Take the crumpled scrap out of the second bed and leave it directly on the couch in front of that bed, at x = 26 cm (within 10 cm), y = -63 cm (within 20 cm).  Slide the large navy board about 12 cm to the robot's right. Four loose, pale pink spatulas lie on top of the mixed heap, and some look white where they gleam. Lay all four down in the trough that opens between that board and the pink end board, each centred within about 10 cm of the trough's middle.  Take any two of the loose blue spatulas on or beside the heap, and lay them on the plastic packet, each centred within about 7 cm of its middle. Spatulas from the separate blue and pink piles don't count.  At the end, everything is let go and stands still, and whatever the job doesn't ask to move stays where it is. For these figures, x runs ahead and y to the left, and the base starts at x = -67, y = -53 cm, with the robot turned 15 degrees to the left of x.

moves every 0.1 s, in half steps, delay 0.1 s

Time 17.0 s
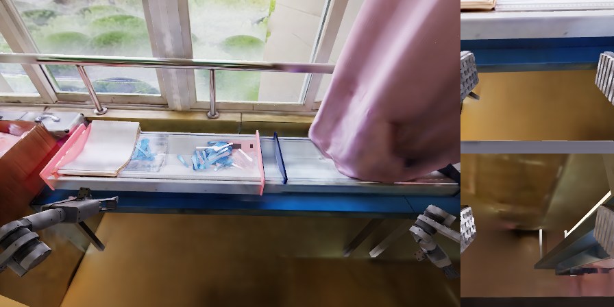C544 R693700330570570509487500599082e664604268 L395665363502569572600501496082e364623238 E500543

B516508502
B516508502
B516508501
B516508501
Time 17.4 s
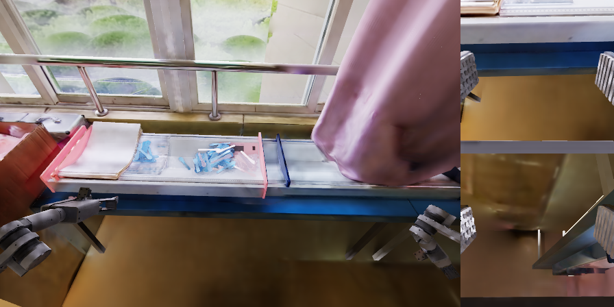C544 R690698329570570509487500599082e662602267 L392663361502569572600501497082e362621235 E500543

B516508501
B516508502
B516508502
B516508502
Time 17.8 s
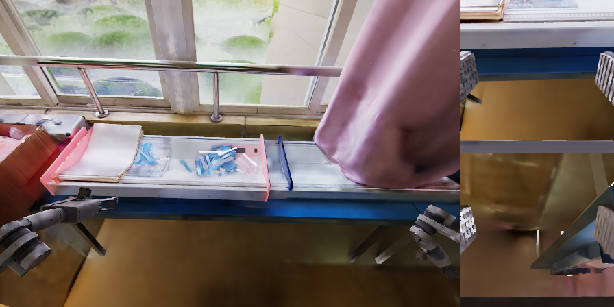C543 R692699327570570509487500599082e664602266 L394664360502569572600501497082e363622234 E500543

B516508502
B516508502
B516508501
B516508501
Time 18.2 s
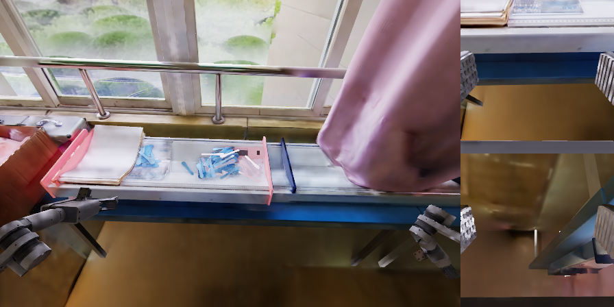C543 R689695328570570509487500599082e661599266 L391660359502569572600501497082e361618233 E500543

B516508502
B516508502
B516508502
B516508502
